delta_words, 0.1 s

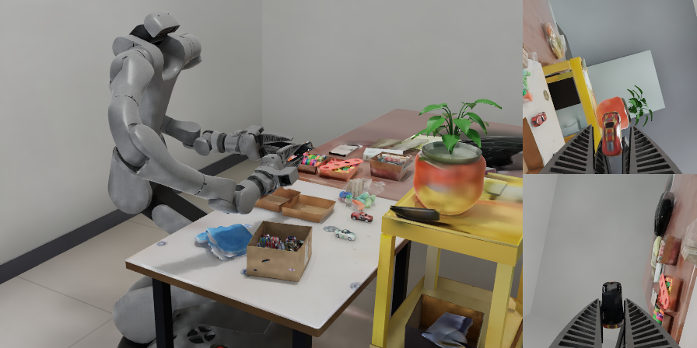R 117 611 1879, 55 -17 82, 27 96 2, 29. L 94 609 1940, 85 -12 -51, -24 -95 -19, 45. Camera 818, 0 34 94, 100 0 0

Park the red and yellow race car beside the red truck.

R away 6 tipaway 7 cw 3 tipleft 1 close 7 L tipaway 0 open 1
